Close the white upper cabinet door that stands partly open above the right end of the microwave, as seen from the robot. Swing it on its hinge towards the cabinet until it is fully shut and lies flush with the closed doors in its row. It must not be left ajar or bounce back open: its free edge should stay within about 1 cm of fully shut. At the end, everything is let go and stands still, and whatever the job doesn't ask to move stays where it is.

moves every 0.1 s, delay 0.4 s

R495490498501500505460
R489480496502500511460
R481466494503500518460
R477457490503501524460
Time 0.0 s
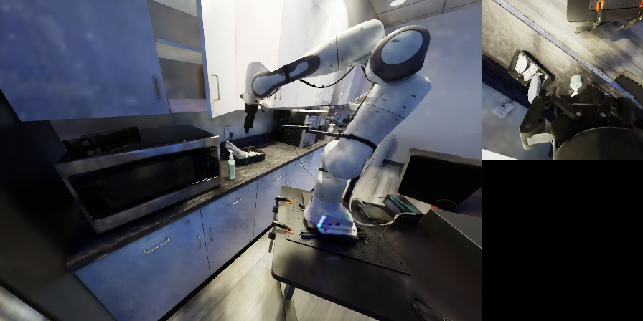C525 R514553456495598522469519407088e615477371

R476454487503501526460
R476454486503501527460
R475457486502501528460
R474459486502501528468
R472461488502501528478
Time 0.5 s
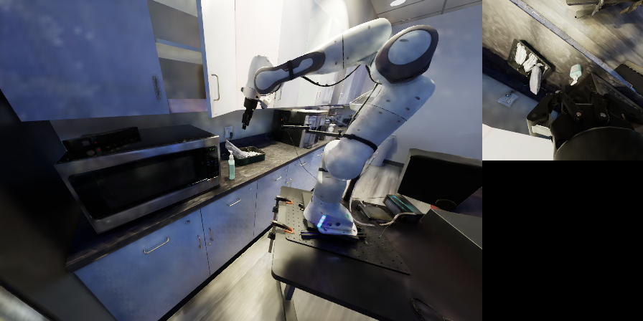C525 R508544456480595526467518407048e619477369

R471462488502501527488
R469463489502501527500
R468464490502500527500
R471470491502500524500
R476475493501500521500
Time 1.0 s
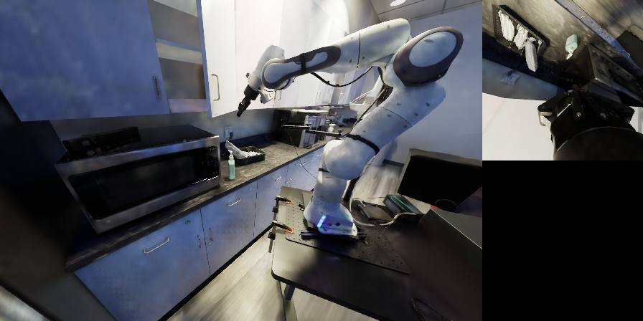C525 R496527452450581531461511409001e627480367

R486485495500501514500
R493492497499501508500
R498496499499500504500
R499497500499500503500
R499498500
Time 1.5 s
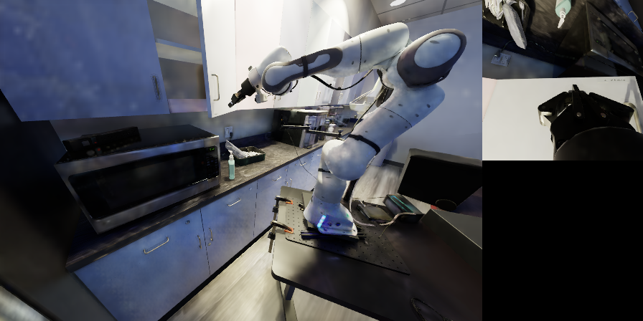C525 R485515449429561534459503409000e630480368

R500498500
hold
hold
hold
hold
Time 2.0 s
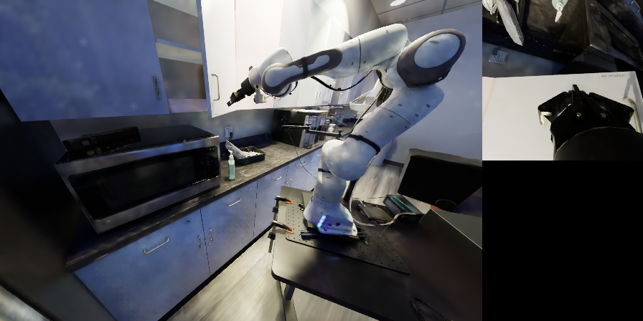C525 R483514449426558535458501409000e630480368

hold
hold
hold
hold
R493500501
R486500502500501499500
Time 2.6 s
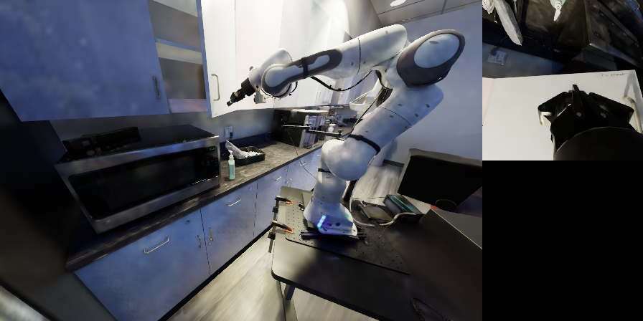C525 R483514449426557534458500409000e630480369

R481500503500502499500
R476500505
R469498508500504500500
R463498510500505500500
R455498514500507500500
R449498519500508499500
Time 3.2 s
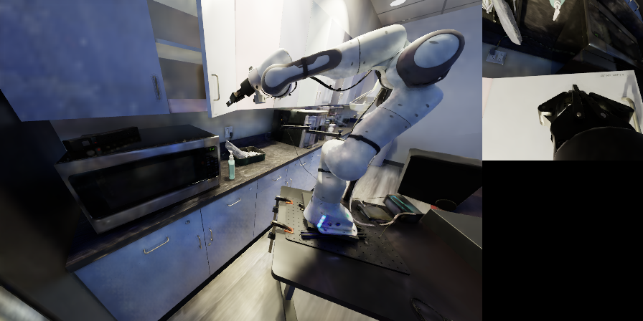C525 R482514448425557534459500409000e629480369

R457499518500507499500
R452498521501507499500
R450498524501507499500
R455498523501507499500
R452498527501507500500
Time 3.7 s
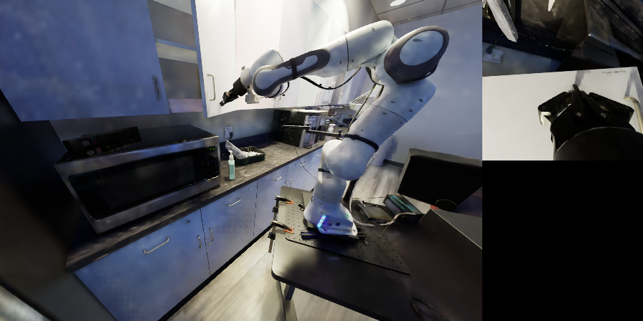C525 R472514449426557536456499410000e620477370

R449498530501508500500
R454498528501507500500
R452498531500507500500
R451498534500508500500
R457499532500507500500
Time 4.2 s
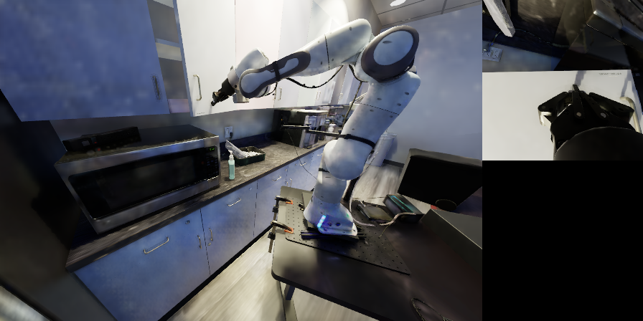C525 R459514454429558540451500413000e605476374

R458500533500507499500
R461500533499507499500
R468500529499506498500
R471500527499506498500
R475501525500506498500
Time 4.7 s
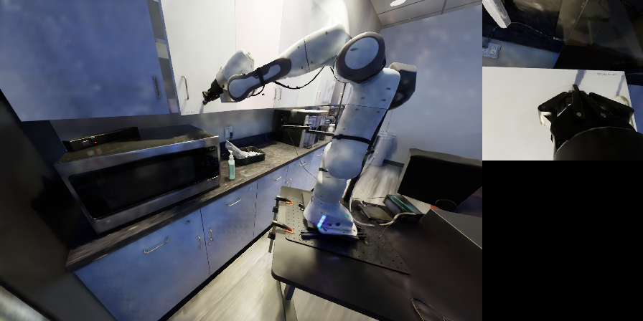C525 R446513462431556545446500416000e592477379

R480501522500506498500
R483502521499505498500
R485503520499505498500
R487502519499505498500
R488503517499505498500
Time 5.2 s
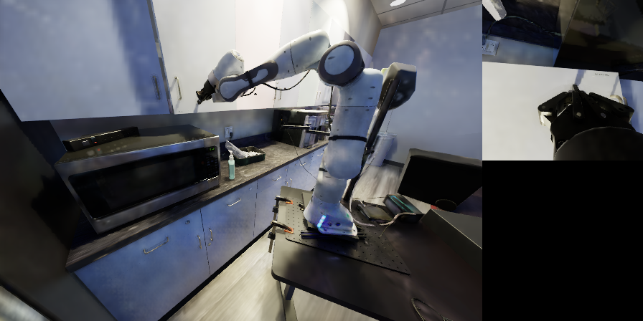C525 R437513468432556547443500418000e582479385

R489503517499505498500
R490503517499504498500
R491503517499504498500
R493504515499504498500
R494504513499504498500
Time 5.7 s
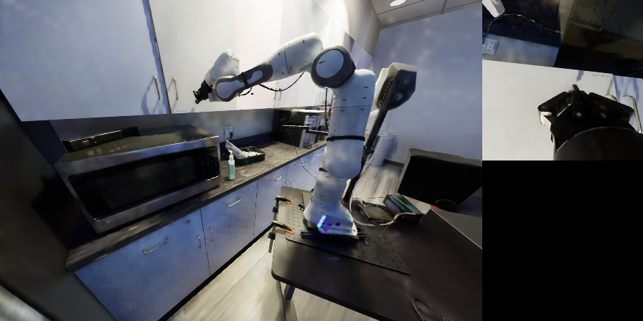C525 R433512472433556549441500419000e578481387

R495504511499504498500
R496504510499504499500
R497504510499504498500
R497504509500503498500
R497503508
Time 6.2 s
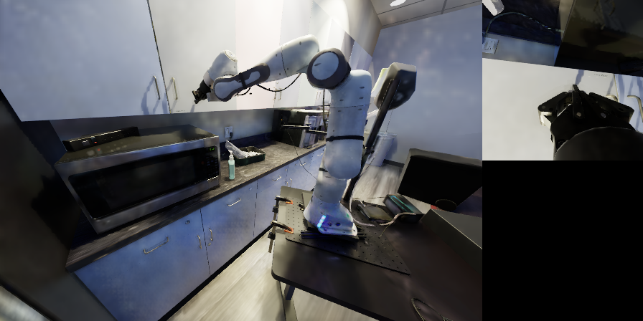C525 R431512473434556549441500420000e576482388

R497502507
R497502507
R497502507
R497502507
R505494501
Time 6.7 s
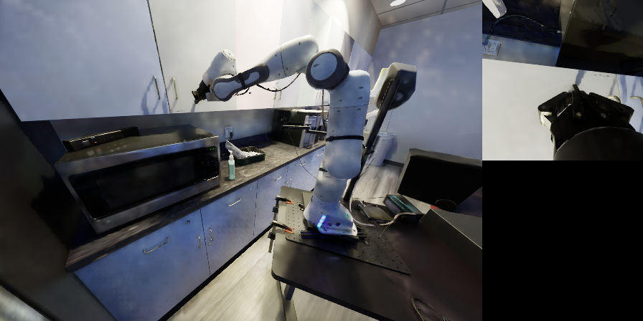C525 R431513474436558550439501421000e575482389

R513486495
R524475486500501501540
R534465476500501500540
R541464469500500499540
R544468465499500499540
R540479469499500499540
R534488473499500498540
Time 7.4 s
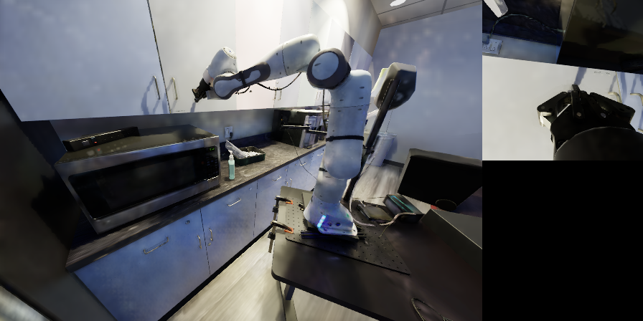C525 R433509474435557551438500421009e577482388

R524499480499499498540
R517505485499499498536
R511508489499499499526
R509509490499499499516
R508507491499499499506
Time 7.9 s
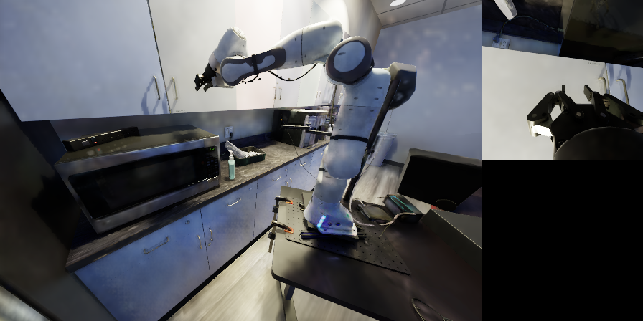C525 R443495466436556552437501422057e587478382

R508505491
R507503491
R505502493
R503501495
R501501498
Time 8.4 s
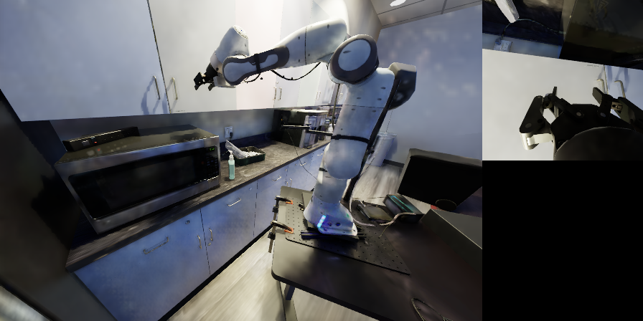C525 R445496465436557552437501422088e589477380

hold
R498500501
R497499502
R497499502
R497499502
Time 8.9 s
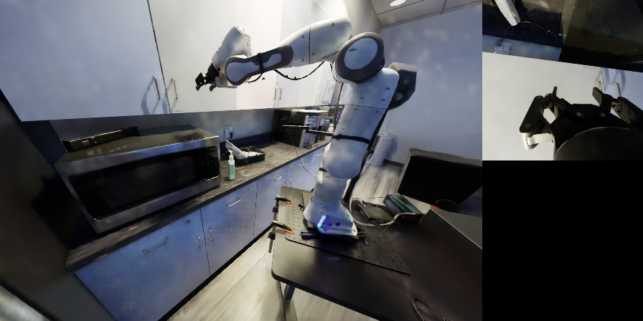C525 R447497463436558551438501422088e592477379

R497499502
R497499502
R497499502
R497499502
R497499502
R497499502
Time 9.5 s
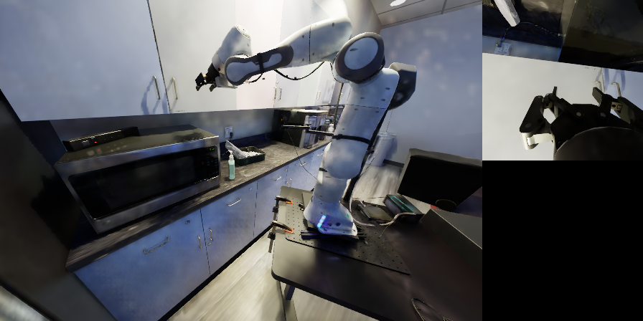C525 R447497463436558551438500422088e592477379

R498499502
R498499502
R499499502
hold
hold
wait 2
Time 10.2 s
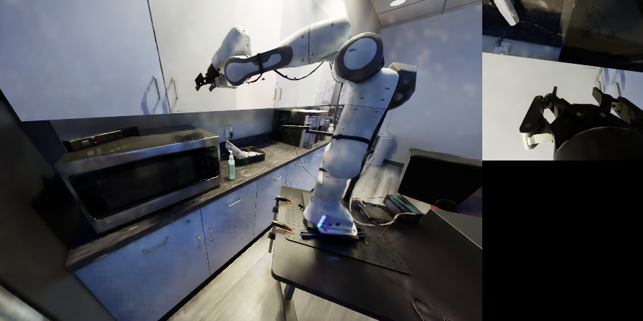C525 R446497463436558551438500421088e592477379

hold
hold
hold
hold
hold
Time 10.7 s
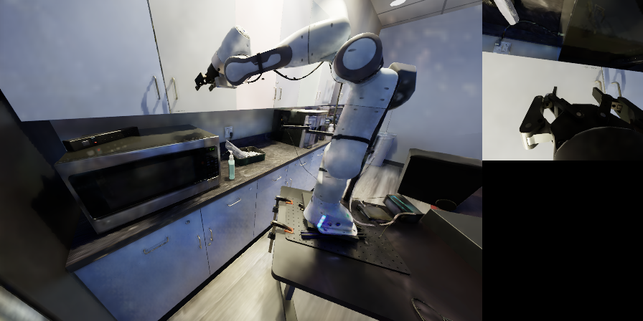C525 R446497463436557551438500421088e591477379

hold
hold
hold
hold
hold
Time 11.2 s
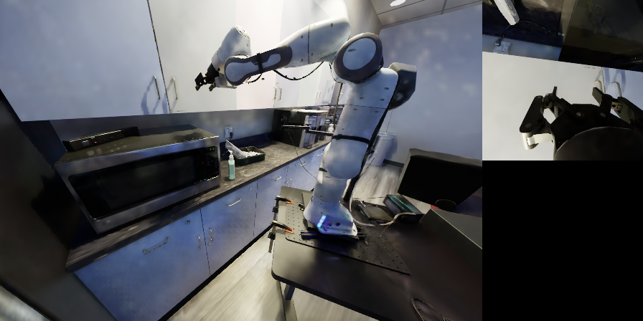C525 R446497463436557551438500421088e591477379

hold
hold
hold
hold
hold
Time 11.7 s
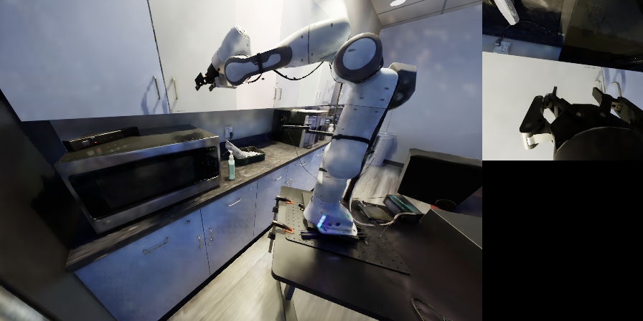C525 R446497463436557551438500421088e591477379

done
